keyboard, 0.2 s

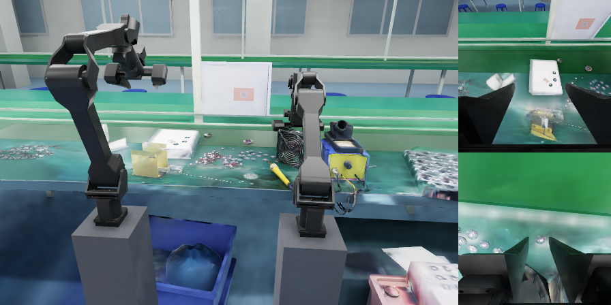R 258 422 1133, 2 100 5, 100 -2 0, 33. L -281 189 1033, 4 67 74, 100 1 -6, 86. Camera 462, 0 38 93, 100 0 0

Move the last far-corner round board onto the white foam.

R> x1
